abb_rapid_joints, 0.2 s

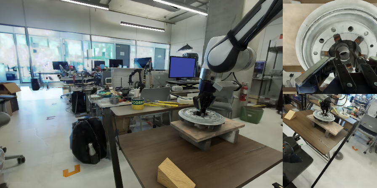R joints -4 43 4 -98 -6 150 -1, 707 1 138, 15 1 -99, -8 100 0, 26. Camera 243 530 358, 89 -40 -20, -40 -91 2
MoveAbsJ [-4.2,43.1,4.2,-98.3,-6.0,150.2,-0.7], vmax, fine, tool0;
g_MoveTo 26.3;

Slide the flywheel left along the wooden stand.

MoveAbsJ [-2.5,40.2,4.7,-98.5,-5.9,148.9,1.3], vmax, fine, tool0;
g_MoveTo 0.0;
